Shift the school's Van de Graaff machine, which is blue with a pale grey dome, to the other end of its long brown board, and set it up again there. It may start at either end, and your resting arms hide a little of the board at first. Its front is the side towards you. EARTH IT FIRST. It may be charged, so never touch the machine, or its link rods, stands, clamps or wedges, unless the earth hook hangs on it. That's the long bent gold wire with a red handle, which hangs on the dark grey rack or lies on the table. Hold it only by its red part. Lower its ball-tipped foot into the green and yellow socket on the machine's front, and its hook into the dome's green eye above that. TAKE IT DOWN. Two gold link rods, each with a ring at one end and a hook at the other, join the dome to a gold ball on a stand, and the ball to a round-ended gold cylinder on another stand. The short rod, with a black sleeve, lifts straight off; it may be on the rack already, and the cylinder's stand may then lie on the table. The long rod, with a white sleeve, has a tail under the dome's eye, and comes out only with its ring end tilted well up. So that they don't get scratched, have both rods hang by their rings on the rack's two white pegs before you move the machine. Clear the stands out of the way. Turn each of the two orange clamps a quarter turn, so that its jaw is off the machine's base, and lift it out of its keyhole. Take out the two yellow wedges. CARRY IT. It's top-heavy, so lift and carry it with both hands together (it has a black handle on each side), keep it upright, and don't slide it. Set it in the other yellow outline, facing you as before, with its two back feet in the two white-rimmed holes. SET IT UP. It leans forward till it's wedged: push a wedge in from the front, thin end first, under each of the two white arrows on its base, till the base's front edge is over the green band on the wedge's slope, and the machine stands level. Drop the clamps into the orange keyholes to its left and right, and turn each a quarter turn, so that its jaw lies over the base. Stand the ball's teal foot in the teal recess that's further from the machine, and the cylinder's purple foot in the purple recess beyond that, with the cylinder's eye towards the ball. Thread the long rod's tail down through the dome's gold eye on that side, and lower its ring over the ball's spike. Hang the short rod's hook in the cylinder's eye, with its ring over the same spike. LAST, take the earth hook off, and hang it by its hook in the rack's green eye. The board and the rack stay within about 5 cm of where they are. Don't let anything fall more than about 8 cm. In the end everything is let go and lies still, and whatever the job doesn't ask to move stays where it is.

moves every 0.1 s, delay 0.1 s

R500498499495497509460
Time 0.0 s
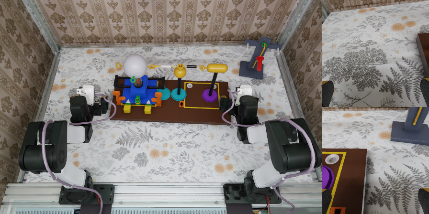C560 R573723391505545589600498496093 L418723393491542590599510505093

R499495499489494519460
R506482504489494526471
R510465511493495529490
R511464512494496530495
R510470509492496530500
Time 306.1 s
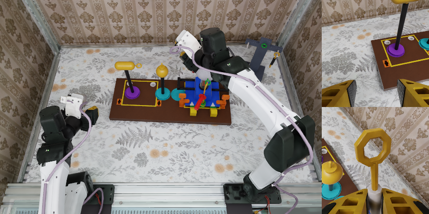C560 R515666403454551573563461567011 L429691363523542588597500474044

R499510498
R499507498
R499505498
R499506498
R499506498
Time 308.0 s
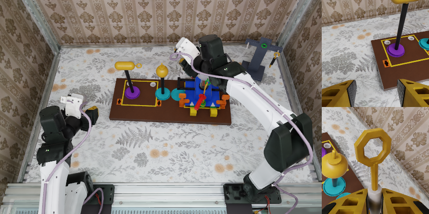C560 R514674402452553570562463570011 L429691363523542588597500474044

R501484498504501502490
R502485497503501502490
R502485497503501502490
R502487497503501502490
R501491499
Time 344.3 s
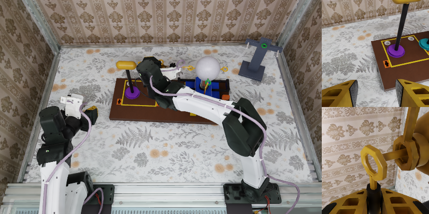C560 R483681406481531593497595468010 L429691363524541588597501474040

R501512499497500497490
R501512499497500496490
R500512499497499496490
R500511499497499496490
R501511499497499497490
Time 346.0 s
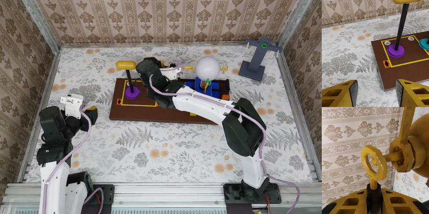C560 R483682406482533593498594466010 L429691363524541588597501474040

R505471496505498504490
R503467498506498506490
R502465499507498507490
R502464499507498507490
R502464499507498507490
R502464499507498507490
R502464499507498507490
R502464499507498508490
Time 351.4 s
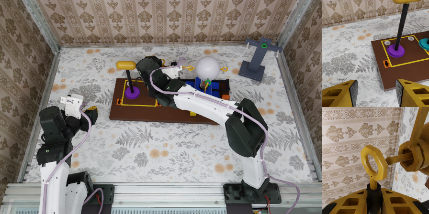C560 R484680406483534593500594466010 L429691363524541588597501474040

R498515501499499499490
R498514500
R497513501
R497511501
R497509501
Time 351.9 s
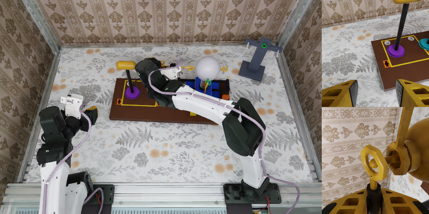C560 R483683406484536592502593464010 L429691363524541588597501474040

R497506500
R498504500
R498503500
R498503500
R498504500
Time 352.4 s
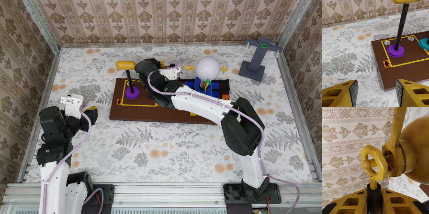C560 R483684406484535592502593464010 L429691363524541588597501474040

R499505500
R500504500
R499503499
R499502499
hold
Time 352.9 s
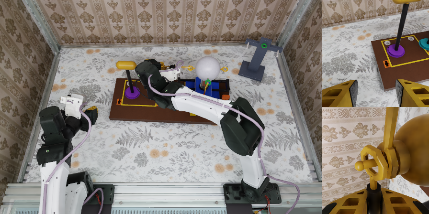C560 R483685406484535592501594465010 L429691363524541588597501474040

hold
R499500499499499499534
R499500499499499499534
R499500499499499499524
hold
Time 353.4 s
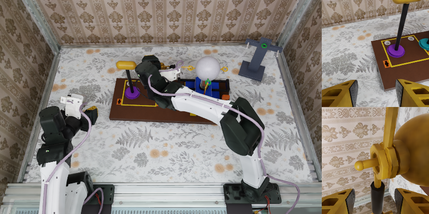C560 R483685406483535592501594465043 L429691363524541588597501474040

hold
hold
hold
hold
R506490489500501500500
R512481478501503501500
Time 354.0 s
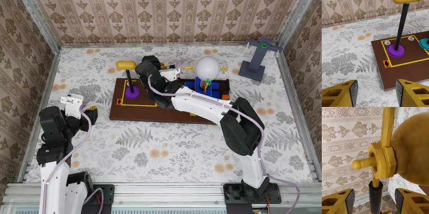C560 R483685406483536592502593464043 L429691363524541588597501474040

R515479464500502499500
R518476452499502498500
R524478452497499491500
R532488458493498484500
R539495468491497478500
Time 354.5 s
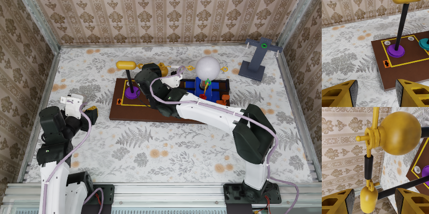C560 R485682393481541589509591461043 L429691363524541588597501474040

R541498473490496474500
R541500475490495473500
R540499475489494473500
R539495475489493474500
R539491476490493475500
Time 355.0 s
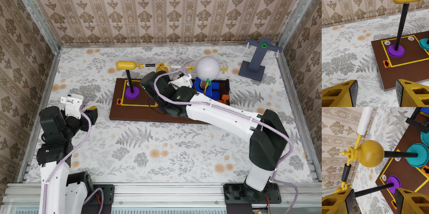C560 R497685383491558581542576450043 L429691363524541588597501474040

R540489477490493476500
R541489478490494476500
R542491479490494476500
R543492479490494475500
R543493479490494475500
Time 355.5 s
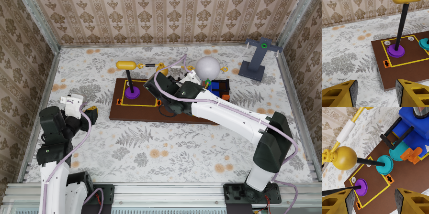C560 R506686377502569573565555447043 L429691363524541588597501474040

R542492479491494475500
R542495480491494475500
R543498480491494475500
R542502481492495476500
R541507483493496476500
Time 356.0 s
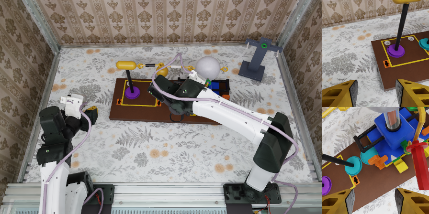C560 R516689371515576563582526449043 L429691363524541588597501474040

R539513485494497478500
R537517486495497478500
R530509491498499484500
R523499495501500489500
R519492498503501492500
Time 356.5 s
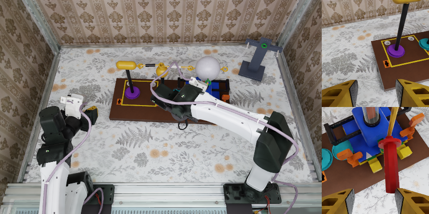C560 R523697366526578556588505452043 L429691363524541588597501474040

R518492499503501493500
R518492498503501493500
R518492498503501493500
R516492498503501494500
R511492499502501496500
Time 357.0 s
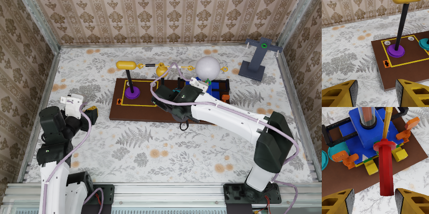C560 R526696366530576557588501452043 L429691363524541588597501474040

R507494500
R503498500
hold
hold
hold
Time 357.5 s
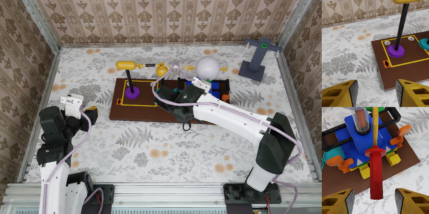C560 R527695366532575558588499452043 L429691363524541588597501474040

hold
R500504507501499502500
R501508512502498503500
R501511516502497504500
R496508514502496505500
R492507511502497505500
R491507508501498504500
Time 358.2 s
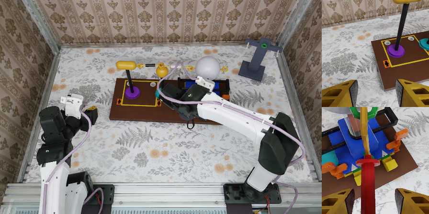C560 R531697368534574558588497452043 L429691363524541588597501474040

R493509507501499504500
R496511507500499503500
R497513506
R496512506500500503500
R494510506500500503500
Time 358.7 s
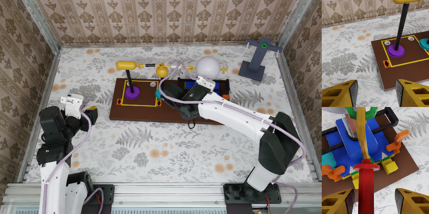C560 R533699370534574558588496452043 L429691363524541588597501474040

R492507505500499504500
R491507505500499504500
R491507504500499504500
R491507503500499504500
R491507503500499504500
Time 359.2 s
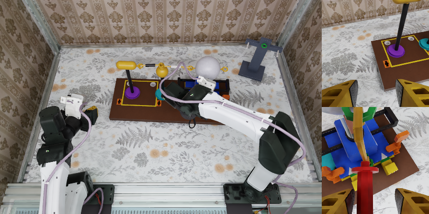C560 R533700370534574558588497452043 L429691363524541588597501474040

R492507502499499503500
R494506501
R496505501
R497505500
R499504500
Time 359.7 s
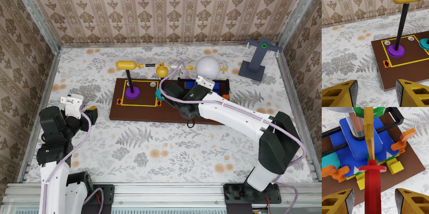C560 R531700371531575558588500453043 L429691363524541588597501474040

R500504500
R500502500
hold
hold
hold
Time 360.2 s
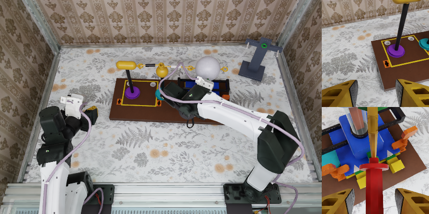C560 R531701371531576558588499453043 L429691363524541588597501474040

hold
R501500500501500500460
R501499500501500500460
R501500500500500500479
R501500500500500500485
R501499500501500500485
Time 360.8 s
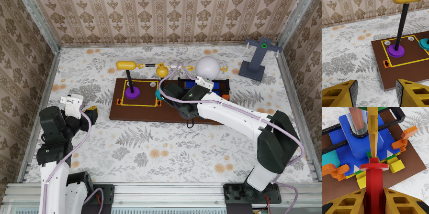C560 R531701371531576558588499453015 L429691363524541588597501474040

R501499500500500500485
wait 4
R502491498
R504482497500500499490
R504475497
R504468497
R503466497501501500490
R504468496501503499490
R503473483501501500490
R502478471500499499490
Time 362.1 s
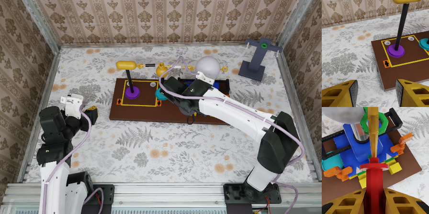C560 R531695371531576557588499453015 L429691363524541588597501474040

R515477479500494499490
R527472491500490500490
R544470511500490500490
R549469527501490501490
R547472537502489502490
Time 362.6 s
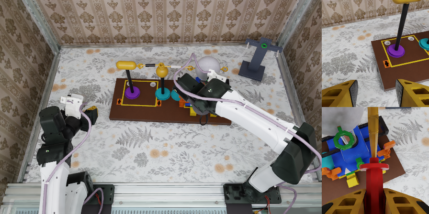C560 R542687369530576557590497457015 L429691363524541588597501474040

R542475541503488502490
R539482547504488503490
R537488552505488503490
R534495557507489504490
R531502561507490503490
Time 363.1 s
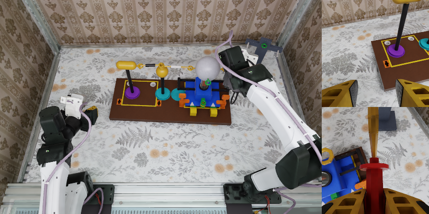C560 R567683384529577557591498458015 L429691363524541588597501474040

R528511564506490503490
R528513564506491502490
R530510565508492502490
R531505567509494502490
R527497565513495502490
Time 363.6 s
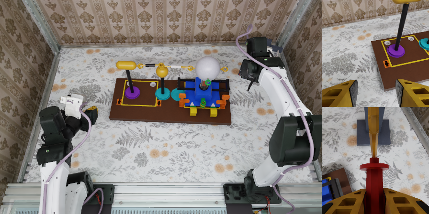C560 R588697404527581552591496459015 L429691363524541588597501474040

R522493561516496501490
R510492546516496501490
R502491536515496500490
R497493529512496501490
R496502523508497501490
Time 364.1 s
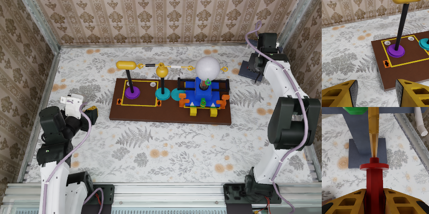C560 R596700415528577558591497459015 L429691363524541588597501474040

R495505518505497502490
R495503514505498502490
R495497513506498502490
R495494514506498502490
R495492514506498502490
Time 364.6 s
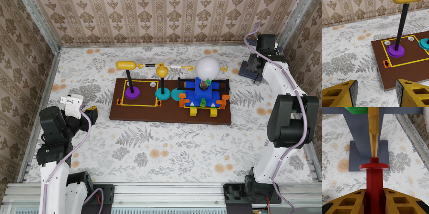C560 R596703417528576558592497460015 L429691363524541588597501474040

R495492513506498502490
R495493513506498502490
R495493512506498502490
R495493511505498502490
R495493509504499501490
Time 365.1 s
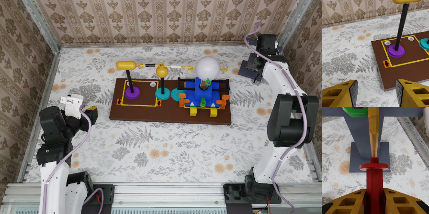C560 R596703418527575560592499460015 L429691363524541588597501474040

R496493507503499501490
R497494505
R499494503
R499494502
R500495502
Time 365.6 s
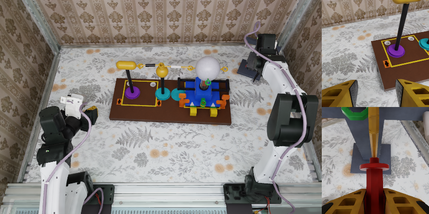C560 R595702420525574562592501461015 L429691363524541588597501474040

R501497500
R502504495
R502506493497501499490
R502506493497501499490
R501506493497501499490
R501506493497501499490
R501506493497501499490
R501506494497501499490
R501506494497501499490
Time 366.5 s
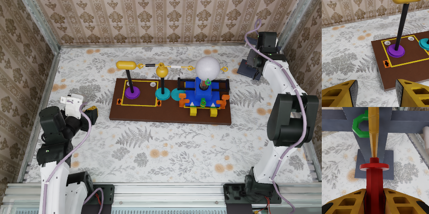C560 R595700421524572565592503462015 L429691363524541588597501474040

R501505494
R501503495
R501501497
R501498499
R500498500
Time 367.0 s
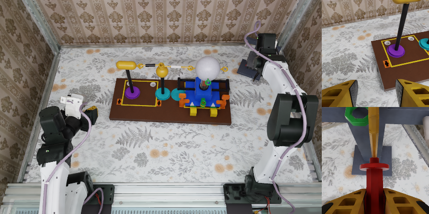C560 R595702420525574563592501461015 L429691363524541588597501474040

R500497500
R499497501
R499497501
R499494499499503501490
R499490497497506501490
R496485500498507501490
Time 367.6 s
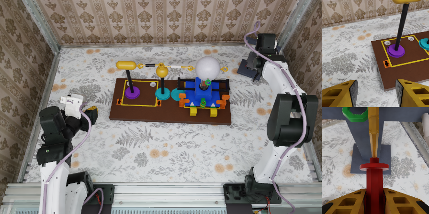C560 R595702419526575561592500460015 L429691363524541588597501474040

R495481506500506501490
R495490509500504501490
R497499509499503501490
R498506510
R497508510498501501490
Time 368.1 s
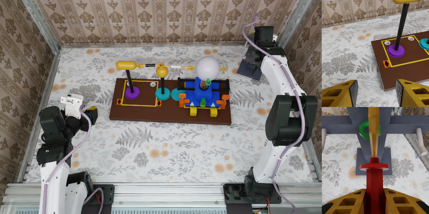C560 R593696420529574560590500457015 L429691363524541588597501474040

R498505509
R499502507
R500502507
R500502507
R500502507
R500502507
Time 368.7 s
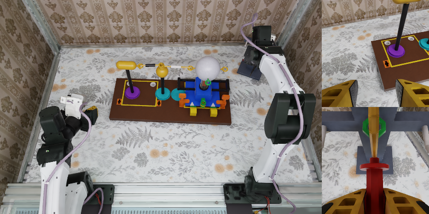C560 R592697421529575559590500457015 L429691363524541588597501474040

R500502505
R500502503
hold
hold
hold
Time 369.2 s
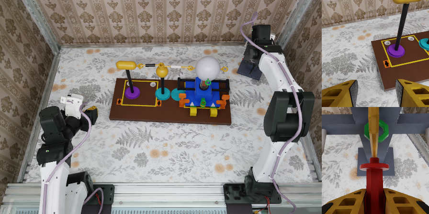C560 R592697423528575559590500456015 L429691363524541588597501474040

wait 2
R501503500
R501506499
R502509499
R502512499499501499490
R502515498
R502515498
R502516499
R502515500
R501513501
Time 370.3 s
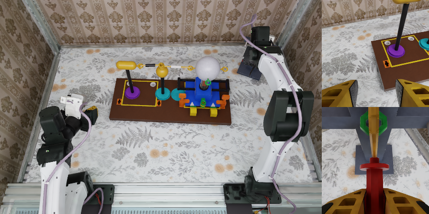C560 R592700422529576558590499456015 L429691363524541588597501474040

R501513501
R502512502
R501514502
R502515502
R502515502
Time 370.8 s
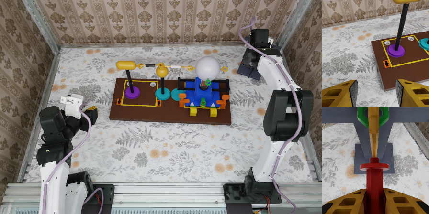C560 R593703422529576558590499456015 L429691363524541588597501474040

R502513502
R501510501
R501508501
R501507501
R501507501
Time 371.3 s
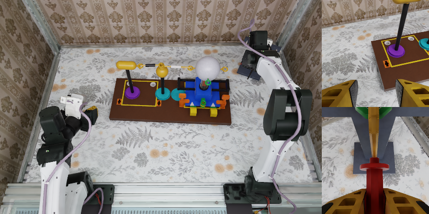C560 R593705422529576558590499456015 L429691363524541588597501474040

R502507500
R501507500
R501506500
R501503500
R501503499
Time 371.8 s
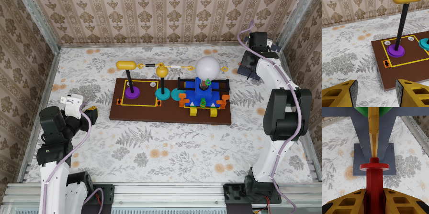C560 R593706423530575559590499455015 L429691363524541588597501474040

R500503498
R500503498
R500503497
R500503497
R500502497
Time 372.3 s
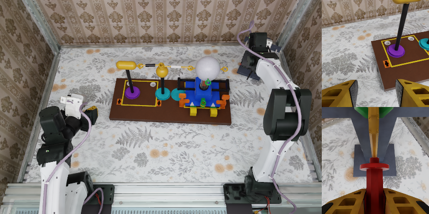C560 R593706423530575559589500455015 L429691363524541588597501474040

R500502497
R500502497
R500502497
R500502497
R500502497
R500502497
R499502497
R499502497
R499502498
R500502498
R499502498
R499502498498500500529
R499502498498500500529
R500500499499500500522
R500495505
R500494508504500500500
R500494508504500500500
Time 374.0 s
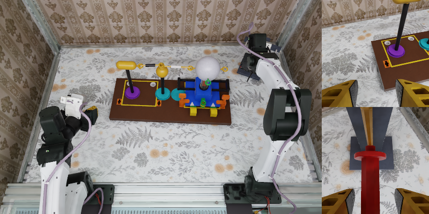C560 R593708420530578555589497455043 L429691363523541588597501474040

R500494508504500500500
R500494508504500500500
R497483496503500500500
R494472484502501500500
R490465473500501500500
R487458463
R485445460
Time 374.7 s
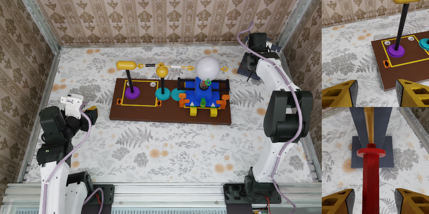C560 R591704418529578556590498456043 L429691363523541588597501474040

R486438459501502499500
R488444465500502499500
R489446472501501499500
R495462478
R499476482499502498500
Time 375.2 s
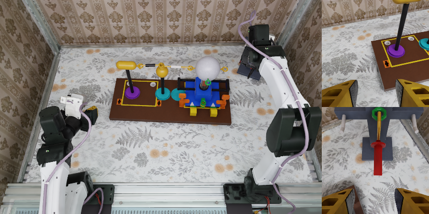C560 R585686410527576559590501457043 L429691363523541588597501474040

R502485484499503498500
R502485487500503498500
R502484490502502498500
R502483491502502498500
R502483492503501498500
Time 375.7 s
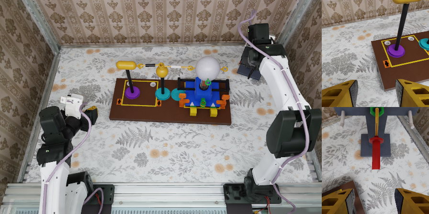C560 R584685407528578556590499456043 L429691363523541588597501474040

R501486495
R501492497
hold
R500503501
R500503501
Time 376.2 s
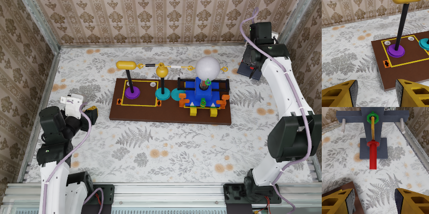C560 R585680406530576558590499455043 L429691363523541588597501474040

R500503501
R500503501
R500503501
R500503501
R500503501
R500503501
R500503501
R500503501
R500503501
R500502501
R500502501
R500503501
R500502501
R500502501
R500502501
R500502501
R499502501
R499502501
R499502501
R500502501
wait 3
